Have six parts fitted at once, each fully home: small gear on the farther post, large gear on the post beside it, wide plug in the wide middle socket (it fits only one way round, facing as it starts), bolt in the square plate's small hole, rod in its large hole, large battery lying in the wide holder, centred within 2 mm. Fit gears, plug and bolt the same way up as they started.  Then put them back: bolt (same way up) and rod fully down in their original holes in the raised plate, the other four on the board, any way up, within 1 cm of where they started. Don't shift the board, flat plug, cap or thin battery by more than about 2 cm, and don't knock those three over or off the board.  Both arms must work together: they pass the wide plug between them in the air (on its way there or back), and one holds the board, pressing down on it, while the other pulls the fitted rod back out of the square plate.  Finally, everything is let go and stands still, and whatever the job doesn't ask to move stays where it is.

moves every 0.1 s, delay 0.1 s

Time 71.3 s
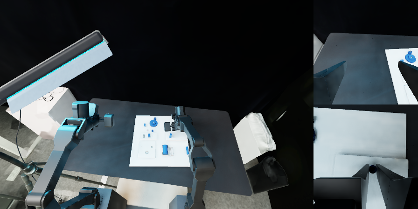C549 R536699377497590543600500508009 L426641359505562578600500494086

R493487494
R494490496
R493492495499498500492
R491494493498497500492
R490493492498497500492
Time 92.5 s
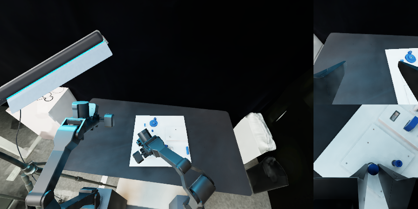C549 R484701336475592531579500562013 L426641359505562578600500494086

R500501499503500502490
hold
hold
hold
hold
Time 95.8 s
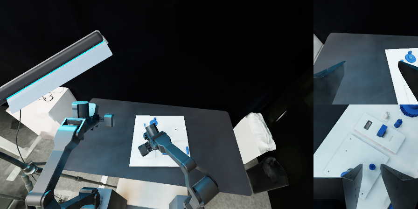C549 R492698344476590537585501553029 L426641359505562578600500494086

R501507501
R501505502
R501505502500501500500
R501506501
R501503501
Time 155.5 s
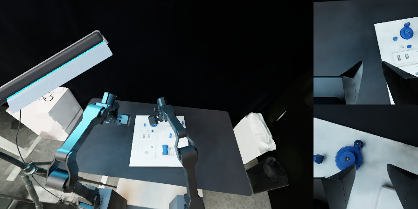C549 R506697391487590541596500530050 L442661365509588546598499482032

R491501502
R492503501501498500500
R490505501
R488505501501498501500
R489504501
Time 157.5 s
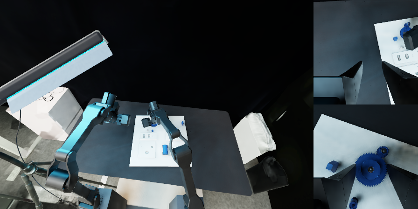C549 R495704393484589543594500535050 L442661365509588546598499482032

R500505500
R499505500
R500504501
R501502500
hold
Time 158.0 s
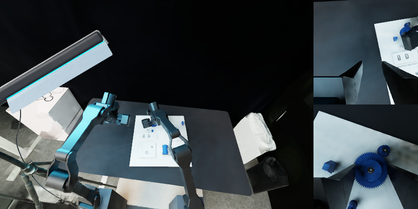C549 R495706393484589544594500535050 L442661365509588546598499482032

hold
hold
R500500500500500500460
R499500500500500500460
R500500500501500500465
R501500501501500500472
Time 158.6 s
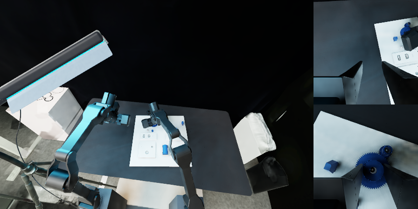C549 R495706392483588544594500535029 L442661365509588546598499482032

R501501500500501500472
R500500501500500500472
R501495500
R500490500
R500485500
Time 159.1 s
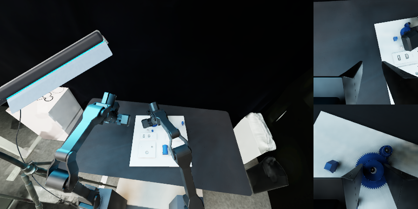C549 R495705392483589543594501535029 L442661365509588546598499482032

R500483500
R500489501
R506493501500502500490
R510495502
R512492503500503500490
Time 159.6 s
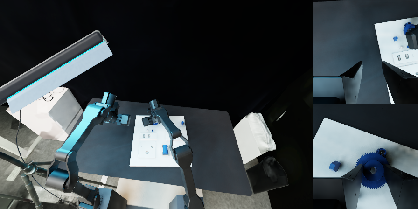C549 R498700393485589543594500534029 L442661365509588546598499482032

R512493503500503501490
R512494503501503501490
R513497503501503500490
R513497503500503500490
R513497503
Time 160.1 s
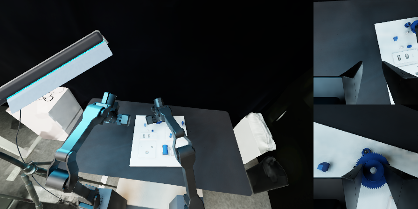C549 R505698394487589545596500529029 L442661365509588546598499482032

R513497503500503501490
R512498503500503501490
R514498503500503500490
R509498503
R508498503501502501490
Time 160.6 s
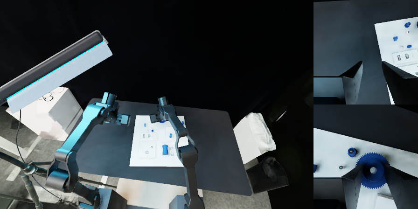C549 R512697396489589545597500524029 L442661365509588546598499482032

R510499502500503501490
R513500503500503500490
R514499504501503500490
R513500503500503501490
R513500503500503501490
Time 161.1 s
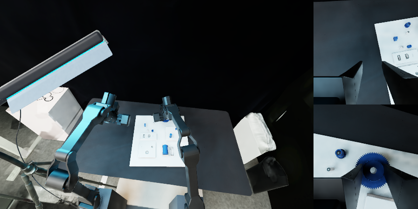C549 R518698397491589546598500519029 L442661365509588546598499482032

R512499503500502500490
R510500503500502500490
R510501503500502500490
R511503503500503501490
R512502504
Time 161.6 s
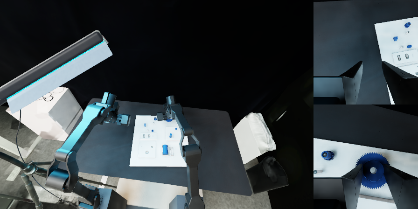C549 R525698399494589546599500514029 L442661365509588546598499482032

R511504503500503501490
R511503502
R510502502500502500490
R508503502500502500490
R507501503
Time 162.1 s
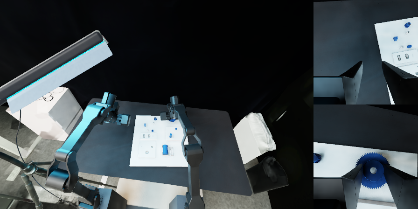C549 R531700400495589546599500510029 L442661365509588546598499482032

R506501502
R504502502501501500490
R503504502
R502504501
R502504501
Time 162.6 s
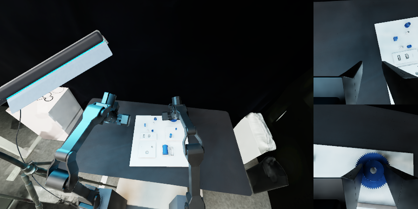C549 R533701401496589546600500509029 L442661365509588546598499482032

R502503501500501501490
R502503501
R501504500
R501504500
R501503501
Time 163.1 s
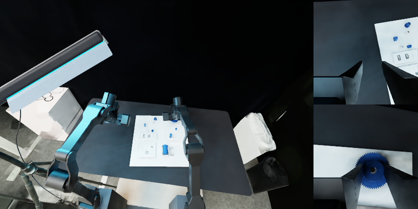C549 R535704401497589546600500507029 L442661365509588546598499482032

R500502501
R499503500
R498503500
R499504500
R499504500
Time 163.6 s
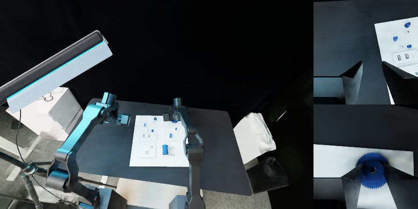C549 R535705401497589546600500507029 L442661365509588546598499482032

R498504501
R498503500
hold
hold
hold
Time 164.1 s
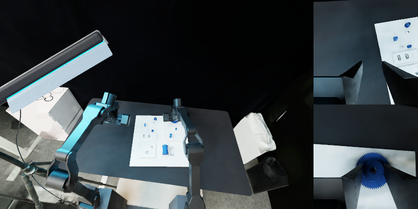C549 R535706401496588547600500507029 L442661365509588546598499482032

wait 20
R500499500500501500515
R500500500500501500515
R500500500500500499515
hold
hold
hold
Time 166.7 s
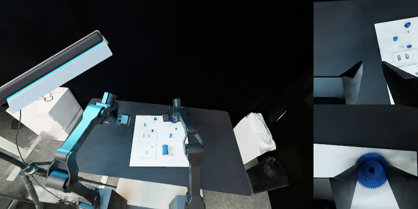C549 R535706401497588546600500507042 L442661365509588546598499482032

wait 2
R501494500
R501487500
R500489500
R494491501501499501500
R489491501
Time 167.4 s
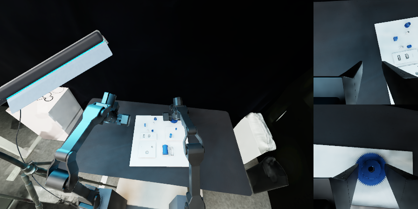C549 R535703401497589546600500507042 L442661365509588546598499482032

R487490501501498500500
R487490501501497500500
R486493501501497500500
R486494501501497500500
R484495501501497500500
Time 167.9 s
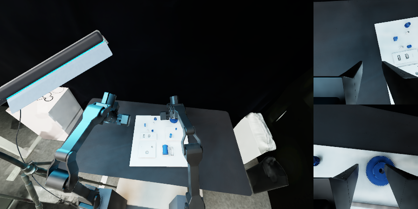C549 R528700401494588546599500512042 L442661365509588546598499482032

R484496500501497500500
R484496501501497501500
R485496501501497500500
R485496501501497500500
R491497500
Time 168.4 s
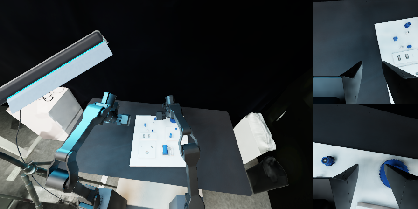C549 R520699401492588547599500517042 L442661365509588546598499482032

R490498500501498501500
R488500500500497500500
R484498501501497500500
R483498501501497500500
R484499500501497500500
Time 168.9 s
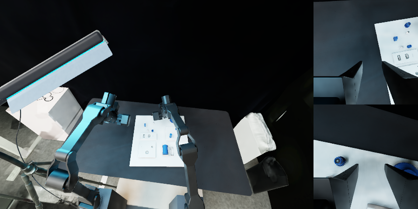C549 R514699401490588547598500521042 L442661365509588546598499482032

R485498501501497501500
R484499500500497501500
R488498501
R489500501501498500500
R487501501
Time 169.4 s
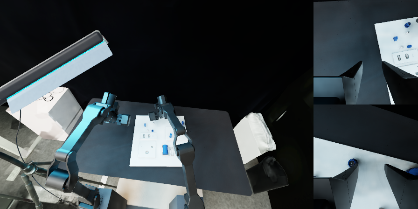C549 R507699401488588547597500525042 L442661365509588546598499482032

R487501501501498500500
R488501501501497500500
R489501501
R490501500500498500500
R492500501
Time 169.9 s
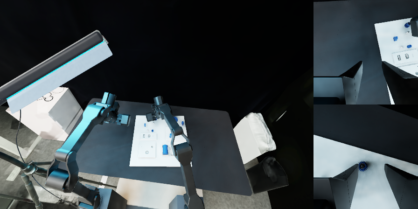C549 R502701402486587547596500529042 L442661365509588546598499482032

R492500501501498501500
R493501501
R493500501
R495499501
R497500501
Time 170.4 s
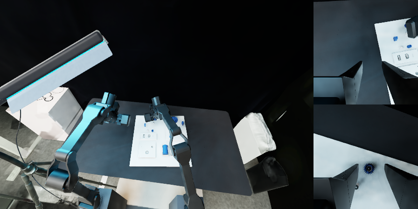C549 R499701402485587547595500531042 L442661365509588546598499482032

R499502501501499500500
R500504500
R500504500
R499502500
R499502501
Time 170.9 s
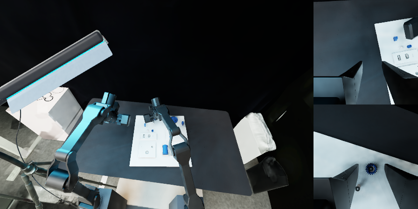C549 R498704402485587547595500531042 L442661365509588546598499482032

R499503501
R499503501
R499504500
R499504500
R498502500
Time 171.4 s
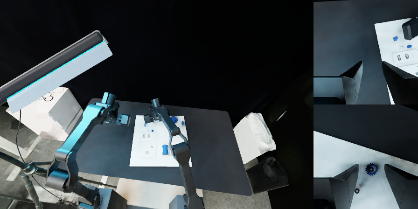C549 R498706402485587547595500531042 L442661365509588546598499482032

hold
hold
hold
hold
R500499501500500500460
R500500500500500500460
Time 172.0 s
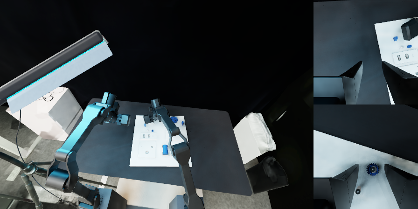C549 R498706402484587547595500531028 L442661365509588546598499482032

R499500500500500500472
R500500500500500500488
R500500500500500500489
R500500500500500500489
R501495501
R500490500
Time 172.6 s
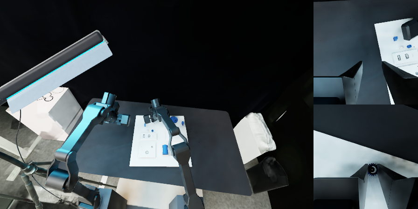C549 R498706402485587547595500531012 L442661365509588546598499482032

R500485500
R500484500
R500490500
R505493498
R510494495500501500490
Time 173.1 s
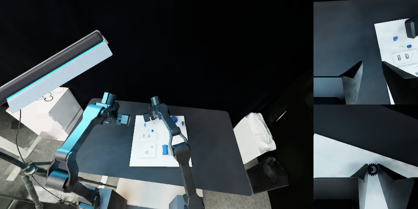C549 R498700402485587547595500531012 L442661365509588546598499482032

R513493494500502500490
R512492494500502500490
R507495497
R508497497500502500490
R511499495
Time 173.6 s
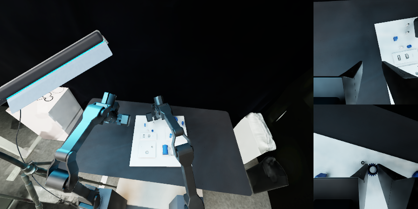C549 R503698400486587547596500529012 L442661365509588546598499482032

R514500493500502500490
R514499494501503501490
R513499494
R513500494500502500490
R513499494500502500490
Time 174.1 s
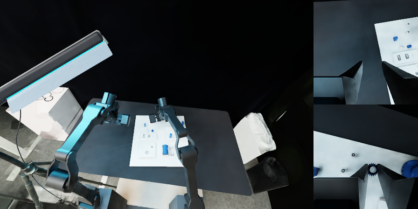C549 R510697396488587548597500524012 L442661365509588546598499482032

R511499495
R510501495500502500490
R511502495
R513504494500503500490
R513503494
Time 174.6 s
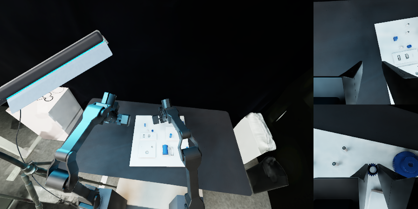C549 R516698393489587548598500521012 L442661365509588546598499482032

R513502495500503500490
R511503495
R510503496500502500490
R508503496
R506502497500501500490
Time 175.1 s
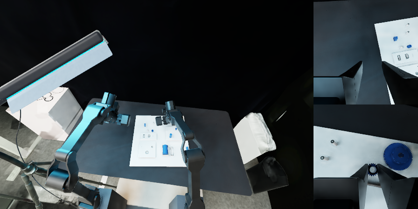C549 R522700391491587549598500517012 L442661365509588546598499482032

R505503498
R504504498501501500490
R503505498
R503505498
R503503499500501500490
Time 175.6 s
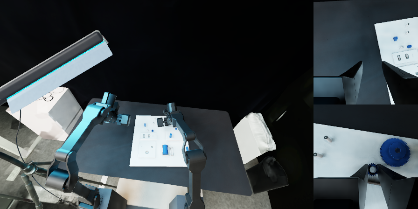C549 R524702390492587549599500516012 L442661365509588546598499482032

R503503499
R502503499
R503504499
R503504499
R502503499
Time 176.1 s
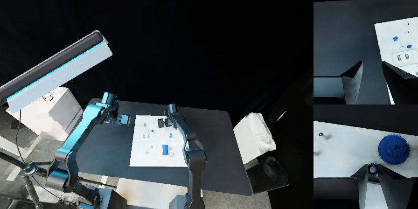C549 R525704389492587549599500515012 L442661365509588546598499482032

R501502500
R500503500
R500504501
R500505500
R499505500
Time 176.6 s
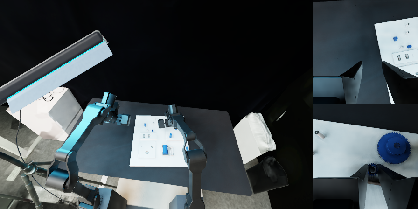C549 R525705389492587549599500515012 L442661365509588546598499482032

R500503500
hold
hold
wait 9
R500500500500501500540
R500501499500501500540
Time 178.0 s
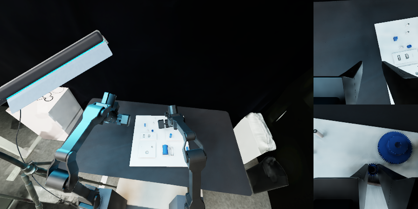C549 R525706389492587549599500515017 L442661365509588546598499482032

R500500500500501500540
R500499501500500500537
R500498501500500500518
R500500500500500500509
hold
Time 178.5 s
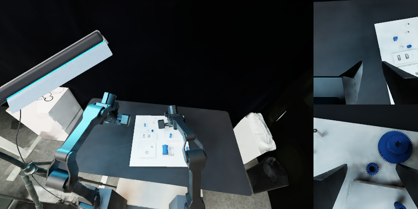C549 R525706389492587549599500515075 L442661365509588546598499482032

hold
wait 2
R500495500
R500488500
R500488500
R499489497499496498500
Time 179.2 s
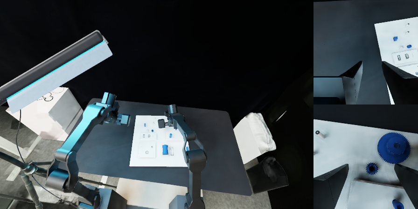C549 R525703389492587549599500515075 L442661365509588546598499482032

R499490492498492496500
R499489490497490495500
R499491494498493497500
R498492492498493497500
R497493488498492496500
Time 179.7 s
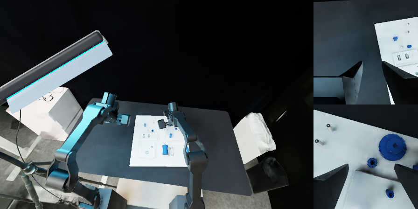C549 R525699385492589544596496527075 L442661365509588546598499482032

R497493486498490496500
R498495490498492497500
R498496490498492497500
R498496487497491497500
R498495486497490496500
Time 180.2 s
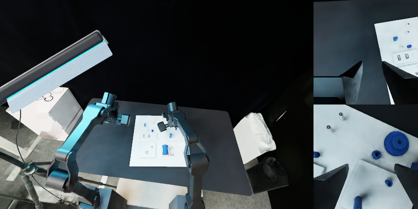C549 R524696379490592539590492542075 L442661365509588546598499482032

R498497489498492497500
R497498489498493497500
R497497487498491497500
R497497485497490497500
R498498489498492497500
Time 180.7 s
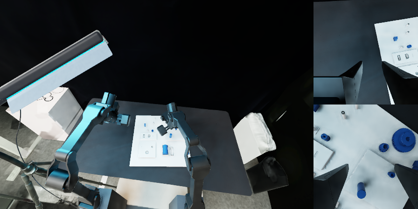C549 R522695373489594533582489556075 L442661365509588546598499482032

R498499489498492498500
R498498487498491498500
R497498485498489497500
R498498489498491498500
R499499489498492498500
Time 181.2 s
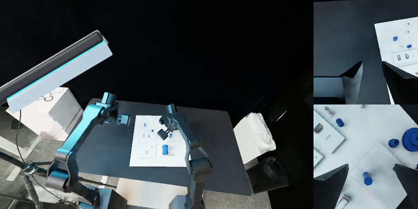C549 R520694367488595528572489568075 L442661365509588546598499482032

R498499487498491498500
R497499485498489497500
R498500489498492498500
R498500489498492498500
R497500487498490498500
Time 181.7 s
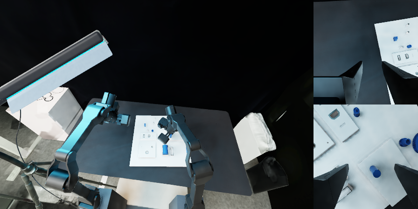C549 R519694361488597523561489578075 L442661365509588546598499482032

R497500484497489498500
R497500489498492499500
R498500489498492499500
R498501487498490498500
R498501485498489498500
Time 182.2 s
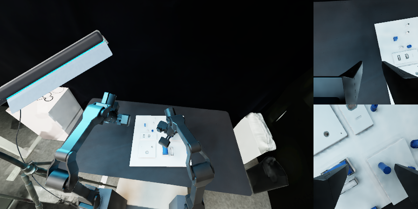C549 R518694355487598517546491588075 L442661365509588546598499482032

R498500489499492499500
R497501489498492499500
R498502487498490499500
R497502485497488499500
R498502489498492499500
